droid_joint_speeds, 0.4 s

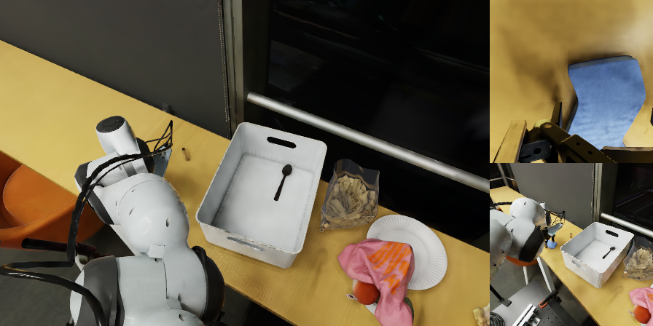R joints 24 72 32 -58 -36 121 -53, 568 514 9, -1 -1 -100, -95 -32 2, 88. Camera 231 -3 918, 53 24 -81, 41 -91 -1

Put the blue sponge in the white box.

[0.00, 0.00, 0.00, 0.00, 0.00, 0.00, 0.00, 0.00]
